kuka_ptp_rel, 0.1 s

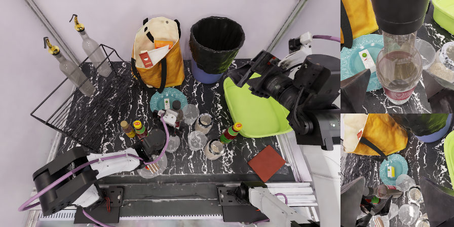R joints 2 67 83 -37 -13 30, 341 -233 384, 90 27 -35, 5 -85 -53, 86. L joints -56 99 39 50 -29 -4, 320 -23 139, 89 -44 -14, -45 -89 -1, 86. Camera 28 -13 780, 43 1 -90, -1 -100 -2

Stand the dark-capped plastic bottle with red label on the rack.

L: PTP_REL {A1 0.02, A2 -0.01, A3 0.18, A4 -0.04, A5 0.05, A6 -0.05}
L: GRIP(86.4)
